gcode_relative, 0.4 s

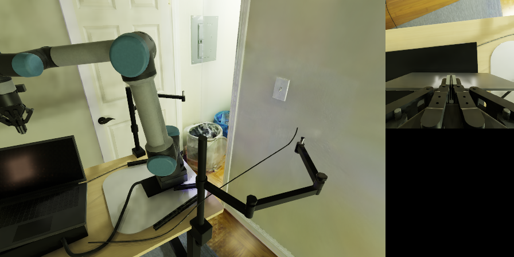R -133 -554 290, 0 0 -100, 3 100 1, 1. Camera 785 -245 687, -78 38 -49, 43 90 0

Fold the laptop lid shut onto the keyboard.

G91 G1 X9.0 Y-0.5 Z-50.7 A0.0 B0.0 C0.0 S0.0
